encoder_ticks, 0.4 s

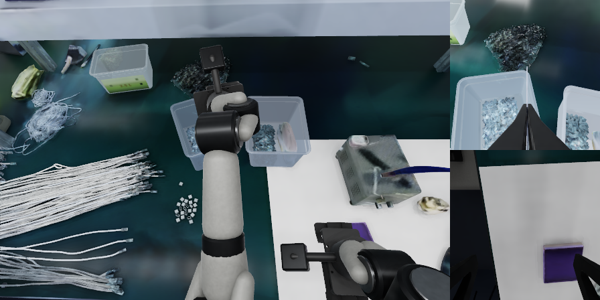R joints -53 73 -75 -142 -6 58 -58, 289 -179 149, -5 1 -100, 100 -1 -5, 89. L joints -5 -37 -7 -101 -21 59 18, 646 52 262, 84 14 -53, 19 -98 6, 1. Camera 259 10 669, 49 4 -87, 3 -100 -3
1440,2878,1193,436,1985,2710,1383,89,1987,1624,1969,898,1806,2720,2254,1

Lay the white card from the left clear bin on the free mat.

1440,2878,1193,436,1985,2710,1383,89,2112,1772,1805,678,1717,2823,2116,0
